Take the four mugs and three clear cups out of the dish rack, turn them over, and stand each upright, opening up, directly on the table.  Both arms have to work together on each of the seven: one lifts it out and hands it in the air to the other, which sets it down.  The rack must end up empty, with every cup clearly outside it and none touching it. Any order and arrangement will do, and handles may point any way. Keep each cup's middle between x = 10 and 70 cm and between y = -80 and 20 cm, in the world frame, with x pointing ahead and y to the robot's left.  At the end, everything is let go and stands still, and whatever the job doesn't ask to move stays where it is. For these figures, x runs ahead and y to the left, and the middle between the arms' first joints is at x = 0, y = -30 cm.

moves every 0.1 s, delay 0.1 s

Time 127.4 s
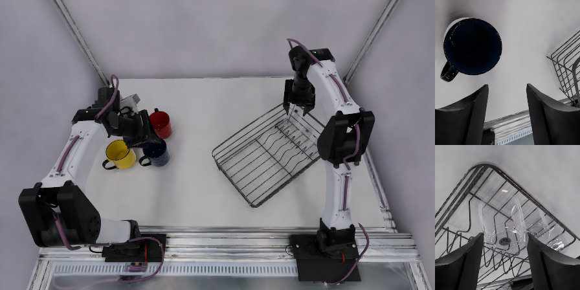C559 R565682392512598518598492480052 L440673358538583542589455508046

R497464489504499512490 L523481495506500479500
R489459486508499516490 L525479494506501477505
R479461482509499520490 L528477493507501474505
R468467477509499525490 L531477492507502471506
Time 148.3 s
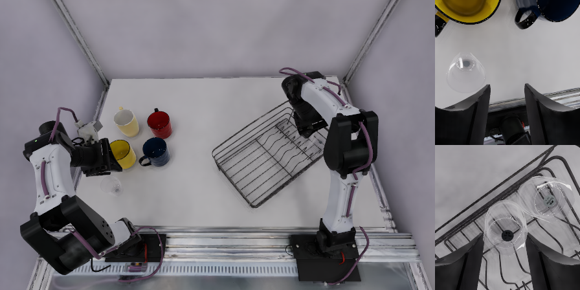C559 R577691379555583500503499400050 L410677336530586541593465506041

R498454498503498503490 L542479504505498478500
R496448496507495507490 L546478504505499476500
R495444494509493511490 L548478503505499474500
R496452495509493510490 L543482502504499476500
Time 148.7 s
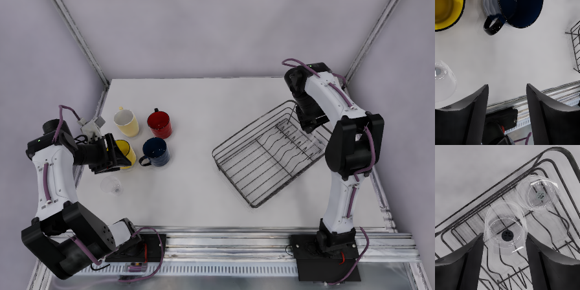C559 R576682378552585503505500400050 L419673338542578546587450506045

R488455493512491513490 L546482502503500474505
R479461492513489516490 L547480504504500472505
R467468490515486519490 L553479506504501470506
R460470491517485522490 L555477507505501468500
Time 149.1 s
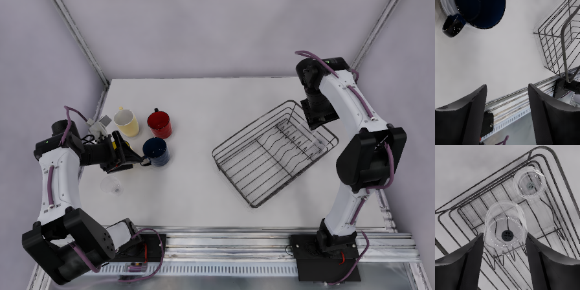C559 R574671374541590513512508401050 L431670338557568547575434505050

R455472493519485523490 L554476508505502467500
R452474495519484523490 L553475509504502467500
R448475498520484524490 L551475510503503467500
R447475499521483524490 L550474510503504468500
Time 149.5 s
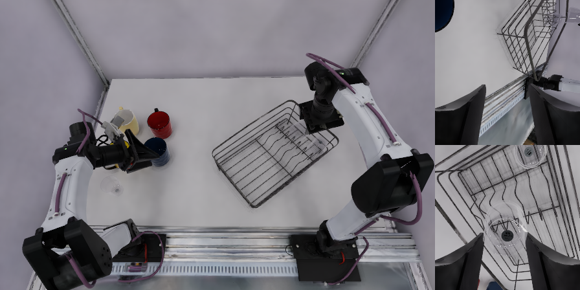C559 R565665366521594526520522405050 L445667340572551547556417504052

R448474499521484525490 L547473509503505469500
R448472499522484525490 L545473508503506470500
R447471499523484525490 L542472508503507472500
R446470499523484525490 L540472507503507474500
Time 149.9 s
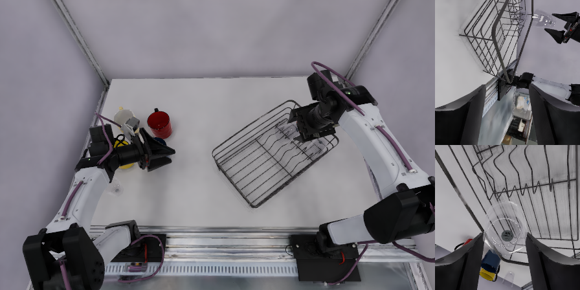C559 R553662361498592539525539411050 L459666342584532544533406505052

R446470499523483525490 L538471506503507476500
R446469500523484526490 L537474505503507477500
R446469500523484527490 L537475503503507479500
R446468499523484528490 L536476502504505481500
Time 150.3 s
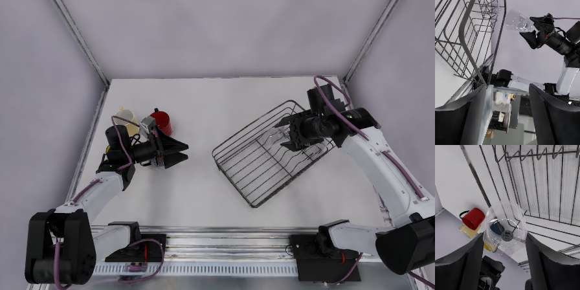C559 R541661355475583549528555421050 L471663344592514537513401507052

R445466499524485528490 L532477501506502484500
R445464498524485529490 L528479500506500487500
R445462497525485530490 L519482500506498490500
R446460496525485530490 L513485500505497492500
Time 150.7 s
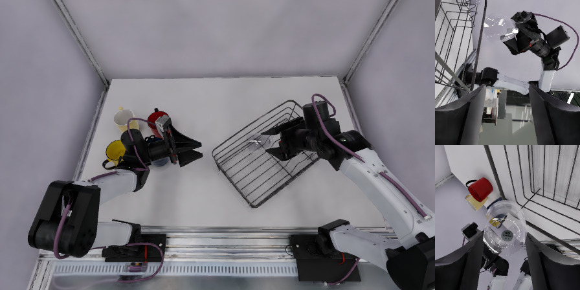C559 R529661350453570554525569432050 L482661344595502532500400507052

R449459497524485529490 L506489500504497495500
R453456497523486528490 L502493500503498496500
R459455499522488526490 L501496499502499498500
R469456501519491521490 L501498499
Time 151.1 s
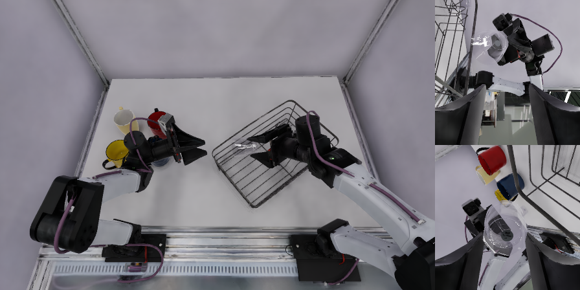C559 R518662347435553555518580443050 L484658344594498533496400504052

R473457500517492519490 L500498498
R476459499516493517490 L500498498
R477464497515493516490 L500499498
R479468496513493515490 L501499498
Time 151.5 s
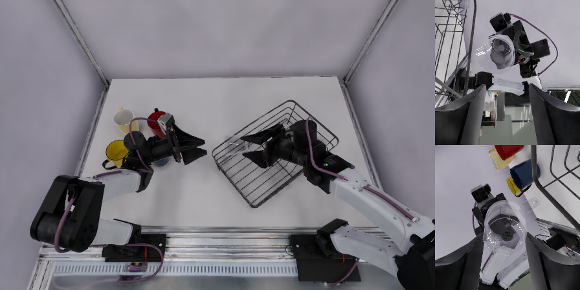C559 R512659346427541555511586451050 L484658344594497534496400503052

R481467497513493514490
R483468498512494513490
R483469497511494512490
R483470496511494512490
